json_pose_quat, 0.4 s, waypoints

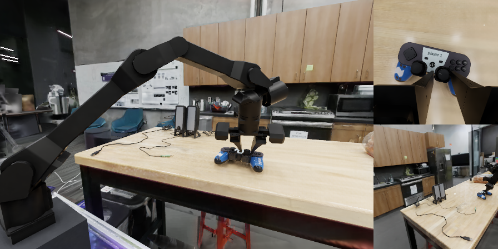R 476 -265 59, 45 14 -88, 30 -95 1, 28. Camera -75 -408 242, 82 55 -18, 56 -83 -1
{"arm": {"position": [0.476, -0.265, 0.059], "rotation": [0.034, -0.959, -0.148, -0.240], "gripper": 0.028}}

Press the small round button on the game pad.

{"arm": {"position": [0.483, -0.260, 0.075], "rotation": [0.026, -0.969, -0.110, -0.221], "gripper": 0.027}}
